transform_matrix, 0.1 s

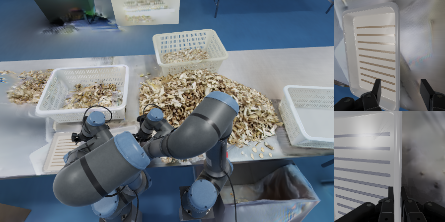R 353 102 27, -6 41 -91, 13 -90 -42, 10. L 328 412 108, 1 54 -84, -2 -84 -54, 54. Camera -137 -44 1069, 57 -4 -82, -7 -100 0
right matrix: 0.990 0.129 -0.058 0.353 0.141 -0.900 0.412 0.102 0.001 -0.416 -0.909 0.027; gripper: 0.010
left matrix: 1.000 -0.018 0.008 0.328 -0.020 -0.843 0.538 0.412 -0.003 -0.538 -0.843 0.108; gripper: 0.054

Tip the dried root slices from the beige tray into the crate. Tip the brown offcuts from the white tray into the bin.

right matrix: 0.990 0.128 -0.059 0.353 0.141 -0.899 0.416 0.101 0.000 -0.420 -0.908 0.028; gripper: 0.028
left matrix: 1.000 -0.018 0.008 0.329 -0.020 -0.843 0.538 0.402 -0.003 -0.538 -0.843 0.125; gripper: 0.070
